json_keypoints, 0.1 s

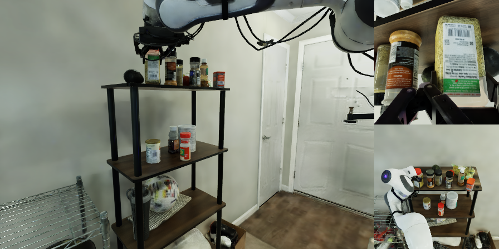R 764 175 438, 72 -30 -63, 39 92 1, 59. Camera 122 549 308, 75 -65 -16, -65 -76 0
{"arm": {"points": [677.4, 210.4, 513.2, 748.5, 138.4, 437.6, 779.0, 211.0, 438.1]}}

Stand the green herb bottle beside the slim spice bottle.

{"arm": {"points": [672.5, 208.3, 534.7, 751.1, 154.3, 459.3, 766.2, 190.3, 459.4]}}
